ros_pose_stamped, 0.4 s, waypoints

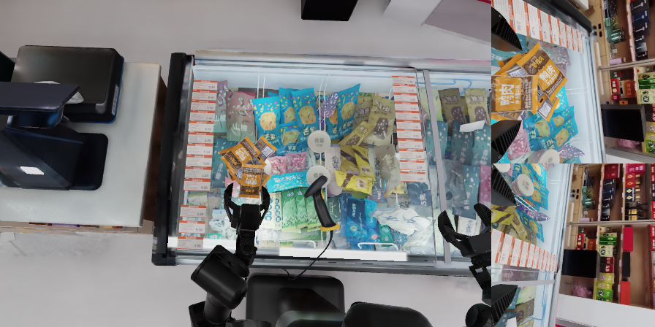R 373 -340 179, 94 24 -24, 25 -97 1, 94. L 413 253 110, 89 1 -46, -4 -99 -10, 85. Camera 237 247 1078, 24 1 -97, 4 -100 0
right_pose: {position: {x: 0.3732, y: -0.3404, z: 0.1790}, orientation: {x: -0.779, y: -0.103, z: -0.614, w: 0.072}}
right_gripper: {position: 0.0944}
left_pose: {position: {x: 0.4132, y: 0.2526, z: 0.1105}, orientation: {x: -0.853, y: 0.044, z: -0.519, w: 0.030}}
left_gripper: {position: 0.0855}

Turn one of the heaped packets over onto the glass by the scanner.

left_pose: {position: {x: 0.4228, y: 0.2330, z: 0.1040}, orientation: {x: -0.879, y: 0.037, z: -0.466, w: 0.095}}
left_gripper: {position: 0.0860}
